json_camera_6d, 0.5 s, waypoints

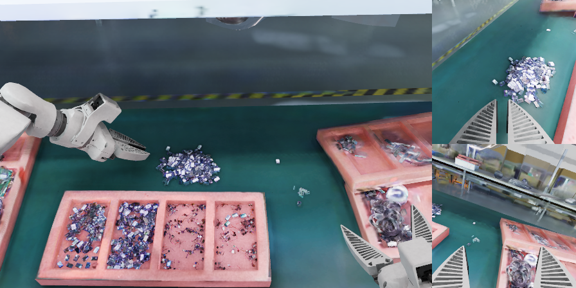R 303 144 708, -2 -45 89, 94 -32 -14, 119. L -189 20 970, 56 26 79, 51 64 -57, 16. Camera 796, -1 -66 -75
{"right": {"position": [0.303, 0.144, 0.708], "rotation": [-0.349, -0.833, -0.430, 0.937, -0.319, -0.143], "gripper": 0.119}, "left": {"position": [-0.189, 0.020, 0.970], "rotation": [0.651, -0.725, -0.225, 0.514, 0.640, -0.572], "gripper": 0.016}}

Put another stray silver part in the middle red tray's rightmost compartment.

{"right": {"position": [0.303, 0.144, 0.708], "rotation": [-0.349, -0.833, -0.430, 0.937, -0.319, -0.143], "gripper": 0.119}, "left": {"position": [-0.208, 0.019, 0.993], "rotation": [0.648, -0.727, -0.228, 0.522, 0.641, -0.562], "gripper": 0.018}}
